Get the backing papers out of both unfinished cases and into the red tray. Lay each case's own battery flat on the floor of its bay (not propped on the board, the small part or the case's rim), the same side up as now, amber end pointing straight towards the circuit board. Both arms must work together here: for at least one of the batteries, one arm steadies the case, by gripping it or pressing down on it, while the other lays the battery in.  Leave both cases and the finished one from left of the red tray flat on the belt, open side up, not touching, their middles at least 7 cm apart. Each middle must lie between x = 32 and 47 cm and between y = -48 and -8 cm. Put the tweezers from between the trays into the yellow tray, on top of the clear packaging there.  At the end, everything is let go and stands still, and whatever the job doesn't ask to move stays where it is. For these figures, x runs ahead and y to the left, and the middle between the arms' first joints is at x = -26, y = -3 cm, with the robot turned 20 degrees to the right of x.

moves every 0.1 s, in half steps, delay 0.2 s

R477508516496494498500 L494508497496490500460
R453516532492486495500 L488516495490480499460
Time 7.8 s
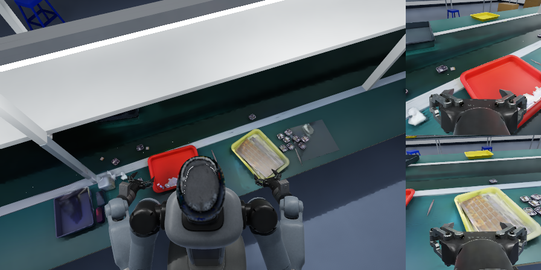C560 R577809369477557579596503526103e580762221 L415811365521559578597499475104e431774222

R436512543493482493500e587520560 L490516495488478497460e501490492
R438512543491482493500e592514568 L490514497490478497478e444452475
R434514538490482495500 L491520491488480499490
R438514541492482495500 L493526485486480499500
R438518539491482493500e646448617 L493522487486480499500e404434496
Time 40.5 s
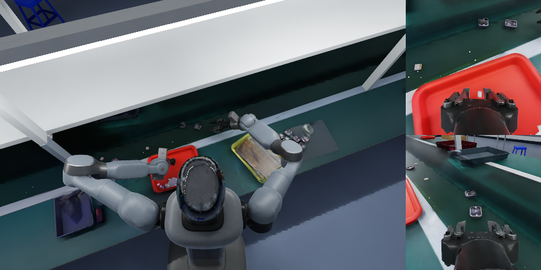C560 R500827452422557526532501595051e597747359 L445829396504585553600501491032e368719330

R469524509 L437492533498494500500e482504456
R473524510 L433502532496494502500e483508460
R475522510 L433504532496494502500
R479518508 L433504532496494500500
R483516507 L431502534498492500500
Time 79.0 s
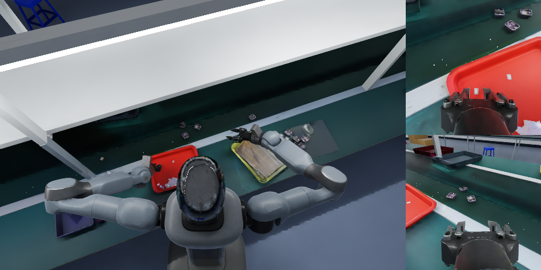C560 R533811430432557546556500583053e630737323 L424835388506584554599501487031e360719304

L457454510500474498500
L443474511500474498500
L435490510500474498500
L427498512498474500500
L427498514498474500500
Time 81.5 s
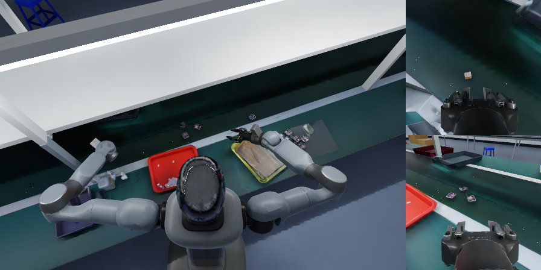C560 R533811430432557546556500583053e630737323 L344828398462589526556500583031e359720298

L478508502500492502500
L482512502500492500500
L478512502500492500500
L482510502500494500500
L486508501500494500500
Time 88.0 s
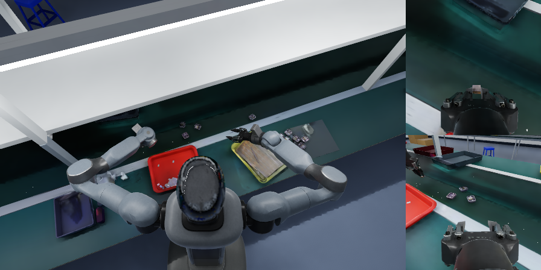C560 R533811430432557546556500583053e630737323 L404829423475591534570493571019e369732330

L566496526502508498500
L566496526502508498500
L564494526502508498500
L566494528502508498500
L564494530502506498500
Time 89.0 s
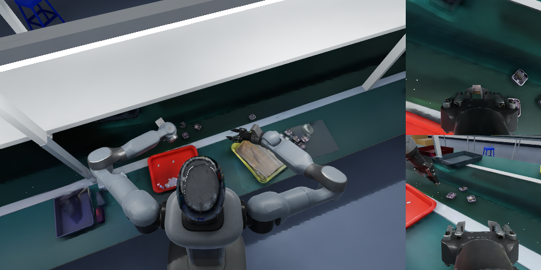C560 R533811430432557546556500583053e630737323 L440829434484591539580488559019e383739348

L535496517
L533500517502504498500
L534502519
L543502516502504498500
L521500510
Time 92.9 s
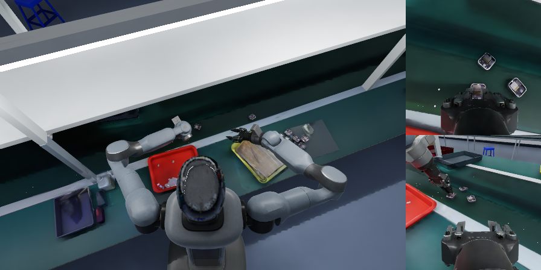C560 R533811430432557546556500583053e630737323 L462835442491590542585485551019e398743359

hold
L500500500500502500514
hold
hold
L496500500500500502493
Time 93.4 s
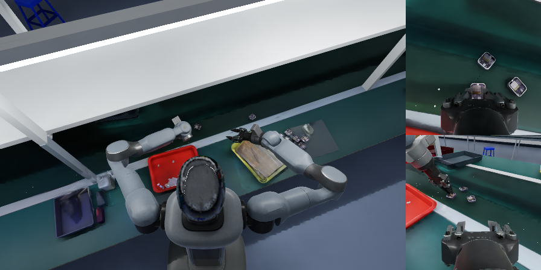C560 R533811430432557546556500583053e630737323 L462835442491590542585485550025e398743359

L496500500500500502491
L498500500500500500493
hold
hold
hold
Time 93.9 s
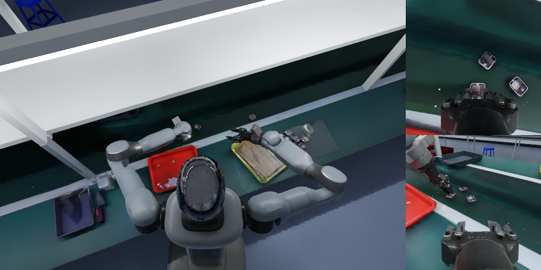C560 R533811430432557546556500583053e630737323 L462835442491590542585485550023e398743359

hold
L504492500
L504486498
L502476498499500508500
L498470498496498518500
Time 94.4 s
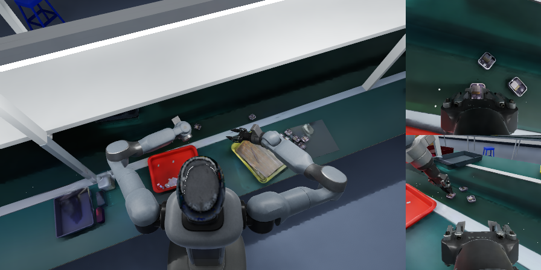C560 R533811430432557546556500583053e630737323 L462835442491590542585485550022e398743359

L504464498496498522512
L500462498496496524512
L498478500499498514509
L500492502e509482509
L494502501e500486504
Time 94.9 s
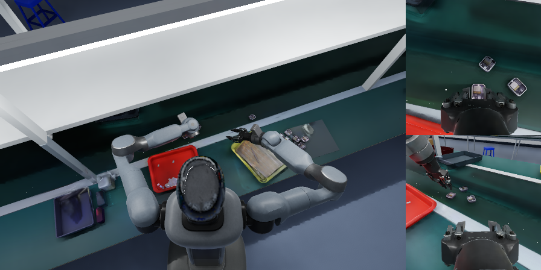C560 R533811430432557546556500583053e630737323 L462827441477589539586500552032e404739364

hold
hold
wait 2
L509464485
L519428468
L529406464
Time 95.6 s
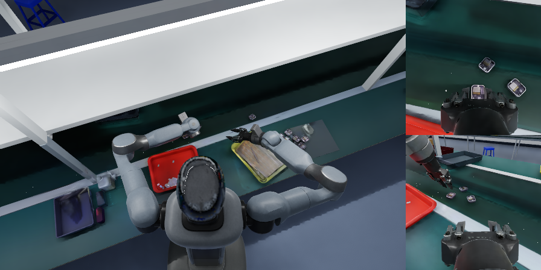C560 R533811430432557546556500583053e630737323 L462826440475589539585501552034e405736365

L529408462
L518446477e498456504
L508480495e502470504
hold
hold
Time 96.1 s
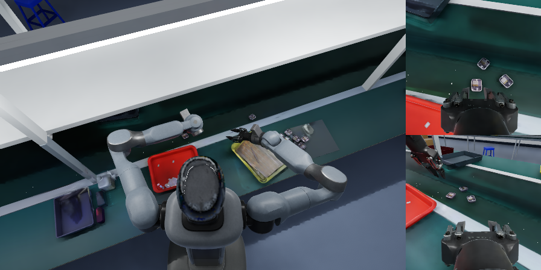C560 R533811430432557546556500583053e630737323 L467809433476589539585500552034e404728366

hold
hold
hold
hold
hold
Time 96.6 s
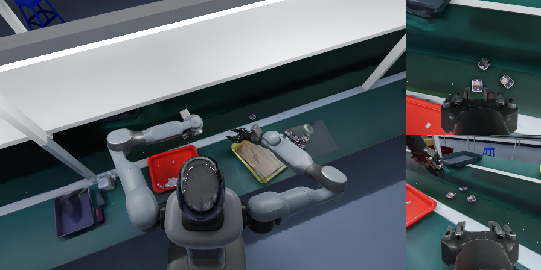C560 R533811430432557546556500583053e630737323 L467809433476589539585501552034e404727366

hold
hold
hold
hold
hold
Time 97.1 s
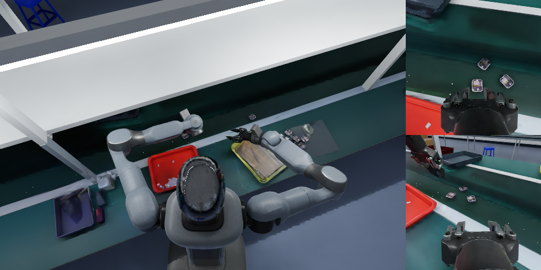C560 R533811430432557546556500583053e630737323 L467809433476589539585501552034e404727366

hold
hold
hold
hold
hold
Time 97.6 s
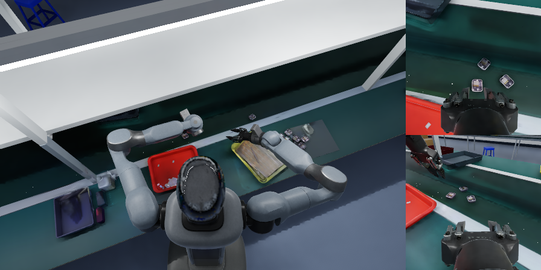C560 R533811430432557546556500583053e630737323 L467809433476589539585501552034e404727366

done
